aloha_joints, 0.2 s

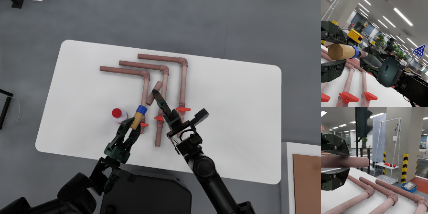R joints -21 -27 39 -99 -119 2 -18, 576 11 187, 76 61 -24, -16 -18 -97, 25. L joints -2 46 -51 -134 -18 38 24, 449 70 199, 94 -33 -10, -28 -56 -78, 32. Camera 358 -42 964, 20 3 -98, 14 -99 0
[-0.041, 0.802, -0.884, -2.331, -0.321, 0.661, 0.416, 0.33, -0.373, -0.469, 0.679, -1.728, -2.070, 0.027, -0.310, 0.26]

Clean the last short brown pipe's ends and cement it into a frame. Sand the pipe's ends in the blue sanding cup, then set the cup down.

[-0.060, 0.783, -0.889, -2.308, -0.327, 0.648, 0.418, 0.00, -0.380, -0.450, 0.684, -1.709, -2.064, 0.026, -0.284, 0.00]
